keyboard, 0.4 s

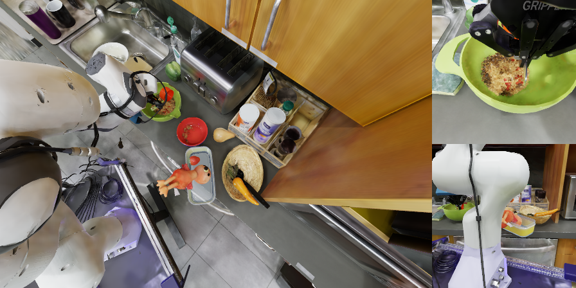R -246 725 409, 21 96 19, 76 -4 -65, 3. Camera 806, 1 96 29, 100 -1 0

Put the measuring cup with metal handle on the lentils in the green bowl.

> f10 z31
